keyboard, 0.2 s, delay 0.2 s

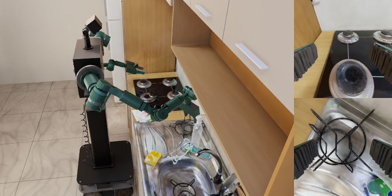R 308 1149 1430, 22 95 24, 64 5 -77, 80. L -42 1139 2109, 91 38 14, 15 1 -99, 80. Camera 1273, 0 56 83, 100 0 0

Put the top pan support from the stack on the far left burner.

R> d3 f10 w3 i1
